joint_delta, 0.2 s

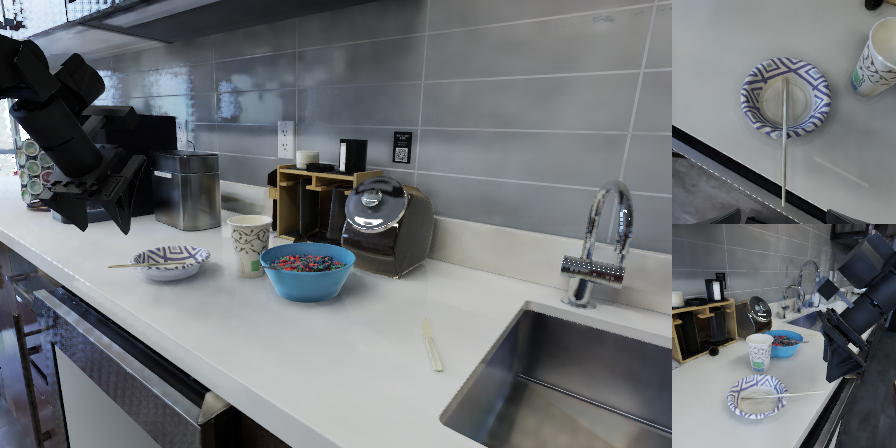R joints 13 80 83 -55 1 1, 323 71 137, 61 12 -78, 20 -98 0, 74. Camera -80 -488 293, 90 37 -24, 38 -92 3

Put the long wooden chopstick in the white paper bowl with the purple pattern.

R500494498500501500501
